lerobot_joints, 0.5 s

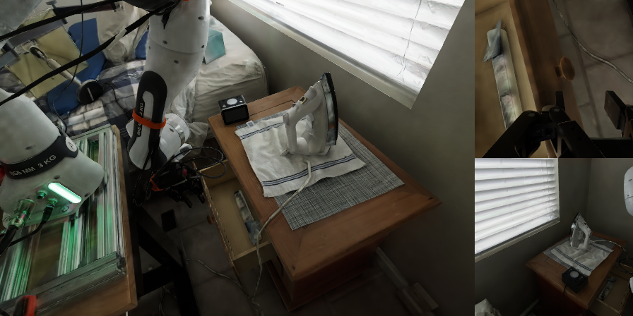R joints -8 65 10 -137 -132 135 67, 234 -12 155, 15 -39 -91, -91 30 -28, 46. Camera 276 -504 832, 18 65 -73, 90 -42 -15
{"j1.pos": -7.7, "j2.pos": 65.4, "j3.pos": 10.3, "j4.pos": -136.8, "j5.pos": -132.4, "j6.pos": 134.9, "j7.pos": 67.0, "grip.pos": 53}

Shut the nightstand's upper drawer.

{"j1.pos": -5.5, "j2.pos": 74.2, "j3.pos": 14.9, "j4.pos": -128.6, "j5.pos": -137.1, "j6.pos": 110.4, "j7.pos": 91.4, "grip.pos": 54}
